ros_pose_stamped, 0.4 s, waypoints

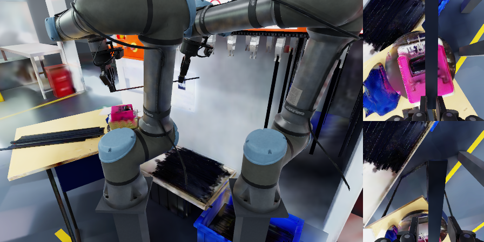R 402 46 291, -1 29 -96, -100 -4 0, 38. L 387 363 251, 1 -14 -99, -100 -4 0, 14. Camera -552 -14 577, 88 6 -46, 5 -100 -2
right_pose: {position: {x: 0.4018, y: 0.0460, z: 0.2909}, orientation: {x: -0.713, y: 0.686, z: 0.106, w: 0.101}}
right_gripper: {position: 0.0384}
left_pose: {position: {x: 0.3874, y: 0.3632, z: 0.2514}, orientation: {x: 0.720, y: -0.690, z: 0.052, w: 0.048}}
left_gripper: {position: 0.0140}

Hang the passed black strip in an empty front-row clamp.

right_pose: {position: {x: 0.4018, y: 0.0468, z: 0.2887}, orientation: {x: -0.712, y: 0.687, z: 0.104, w: 0.100}}
right_gripper: {position: 0.0000}
left_pose: {position: {x: 0.3876, y: 0.3631, z: 0.2513}, orientation: {x: 0.720, y: -0.690, z: 0.052, w: 0.047}}
left_gripper: {position: 0.0002}
